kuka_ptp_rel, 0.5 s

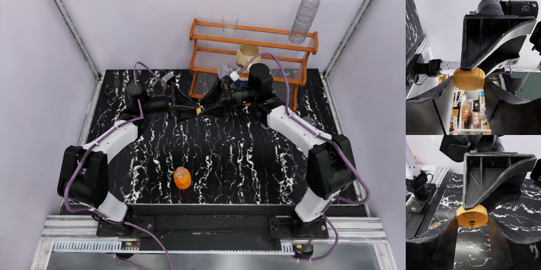R joints 26 98 75 20 -72 -1, 311 32 318, -16 99 -1, 99 16 -2, 39. L joints -15 90 57 32 67 -90, 313 51 310, 16 -99 -1, 2 -1 100, 39. Camera -168 9 967, 50 2 -86, 1 -100 -2

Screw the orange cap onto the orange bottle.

R: PTP_REL {A1 0.00, A2 0.00, A3 0.00, A4 0.06, A5 0.00, A6 0.00}
R: GRIP(64.0)
L: PTP_REL {A1 0.06, A2 0.34, A3 0.35, A4 -0.04, A5 0.56, A6 0.04}
L: GRIP(15.2)
